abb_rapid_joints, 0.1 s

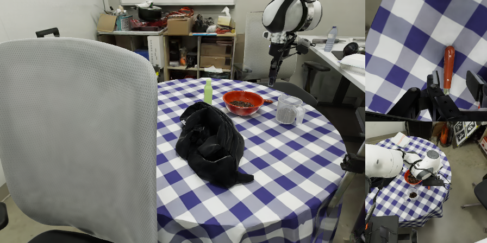R joints -47 58 -6 -83 9 142 -53, 438 -555 94, 2 0 -100, 7 100 0, 42. Camera 401 402 439, 37 -77 -52, -90 -43 -1
MoveAbsJ [-47.1,57.9,-5.9,-83.4,8.7,141.6,-52.5], vmax, fine, tool0;
g_MoveTo 41.6;

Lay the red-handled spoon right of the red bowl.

MoveAbsJ [-45.9,48.6,-6.8,-93.4,8.0,141.6,-52.4], vmax, fine, tool0;
g_MoveTo 42.1;
